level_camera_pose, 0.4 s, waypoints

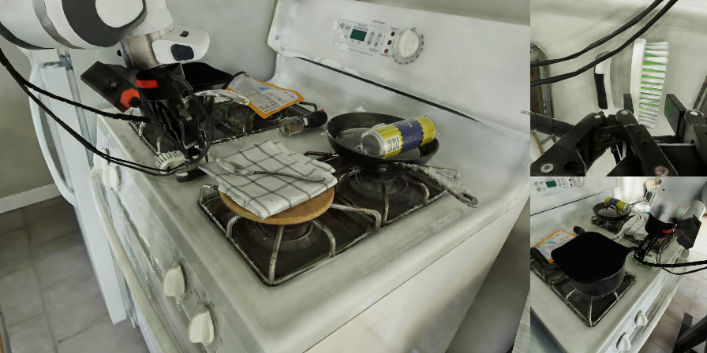R -139 302 571, 16 98 14, -64 0 77, 36. Camera 351, 2 53 85, 100 -4 0
R465575393516598514436500577036

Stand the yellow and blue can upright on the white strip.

R467542388516598513436500577037
